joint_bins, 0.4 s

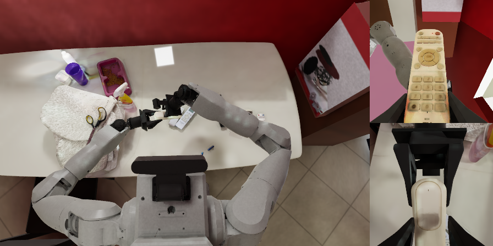R joints -53 -37 63 110 -9 -51 68, 473 49 284, -9 52 -85, 98 17 0, 38. L joints 14 53 -45 -102 -123 24 -46, 465 80 253, 17 -96 22, 98 18 0, 44. Camera 79 -27 1302, 31 -2 -95, -2 -100 1

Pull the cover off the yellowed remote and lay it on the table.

130 130 129 125 129 131 126 105 128 128 128 128 128 129 129 0
